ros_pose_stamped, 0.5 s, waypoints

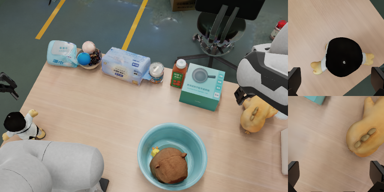R 389 -250 239, 0 0 -100, 43 -90 0, 85. L 159 538 233, -10 -24 -97, -81 59 -7, 85. Camera -109 -14 968, 49 13 -86, 26 -97 0
right_pose: {position: {x: 0.3893, y: -0.2497, z: 0.2392}, orientation: {x: -0.975, y: -0.221, z: -0.001, w: 0.000}}
right_gripper: {position: 0.0845}
left_pose: {position: {x: 0.1588, y: 0.5378, z: 0.2335}, orientation: {x: 0.445, y: -0.886, z: 0.086, w: 0.098}}
left_gripper: {position: 0.0847}

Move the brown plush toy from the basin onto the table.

right_pose: {position: {x: 0.3892, y: -0.2496, z: 0.2393}, orientation: {x: -0.975, y: -0.221, z: -0.001, w: 0.000}}
right_gripper: {position: 0.0846}
left_pose: {position: {x: 0.2877, y: 0.3734, z: 0.2840}, orientation: {x: 0.420, y: -0.902, z: 0.066, w: 0.073}}
left_gripper: {position: 0.0850}
